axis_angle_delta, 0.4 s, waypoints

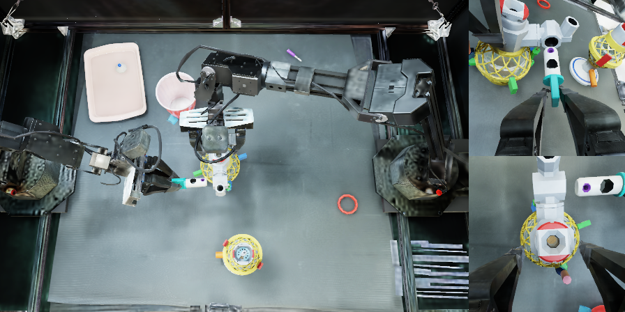R 33 13 118, -51 -3 -86, -4 100 -1, 59. L -41 107 118, -16 -89 -43, -91 -4 41, 7. Camera -207 -15 934, 27 -1 -96, 0 -100 1

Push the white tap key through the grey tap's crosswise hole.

right position: -1.2 0.0 -1.0; rotation: 0.40 -0.20 0.90 1.4; gripper: 6.0
left position: 0.0 0.0 0.0; rotation: 0.35 0.82 0.46 0.1; gripper: 0.0
